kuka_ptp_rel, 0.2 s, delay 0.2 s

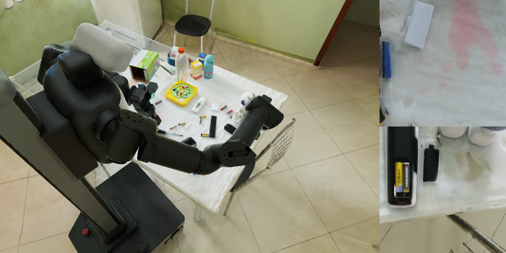R joints -58 -40 40 -66 -78 79 -22, 573 -329 106, 31 6 -95, 12 -99 -2, 46. L joints 122 129 77 -131 131 -25 72, 288 100 43, 19 -5 -98, 38 -92 12, 50. Camera -128 -625 1090, 42 44 -80, 73 -68 1

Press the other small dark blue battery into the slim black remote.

R: GRIP(47.3)
L: PTP_REL {A1 -1.89, A2 0.47, A3 -2.32, A4 0.31, A5 0.98, A6 -0.95, A7 -1.25}
L: GRIP(51.4)
